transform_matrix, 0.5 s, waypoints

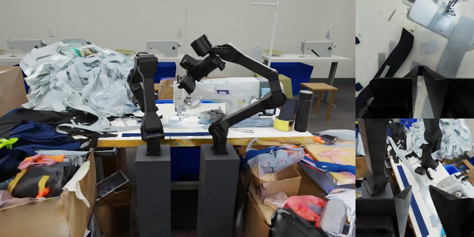R 103 18 265, 49 62 -61, 87 -39 30, 34. L 328 169 32, 21 -35 -91, -87 -49 -2, 7. Camera -944 91 525, 93 -5 -37, -5 -100 1
right matrix: 0.047 0.869 0.492 0.103 0.679 -0.389 0.623 0.018 0.733 0.305 -0.608 0.265; gripper: 0.034
left matrix: 0.441 -0.872 0.211 0.328 -0.800 -0.489 -0.348 0.169 0.406 -0.015 -0.914 0.032; gripper: 0.007

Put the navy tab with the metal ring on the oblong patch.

right matrix: 0.057 0.870 0.490 0.104 0.689 -0.390 0.611 0.019 0.723 0.303 -0.621 0.264; gripper: 0.033
left matrix: 0.450 -0.869 0.205 0.331 -0.797 -0.494 -0.346 0.162 0.402 -0.007 -0.916 0.020; gripper: 0.000
